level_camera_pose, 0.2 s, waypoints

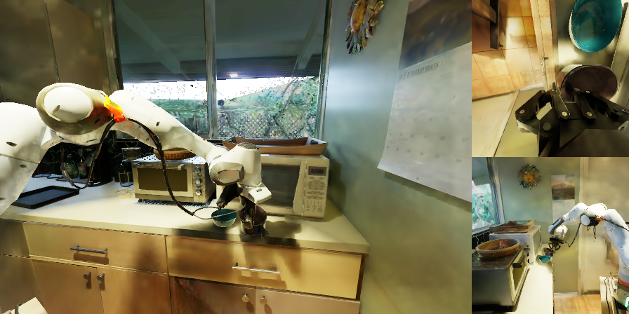R 59 407 649, 6 98 20, 25 -21 95, 31. Camera 689, 0 19 98, 100 0 0
R515602412506598520525479595031

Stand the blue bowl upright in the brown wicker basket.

R514602413506598520525479595029
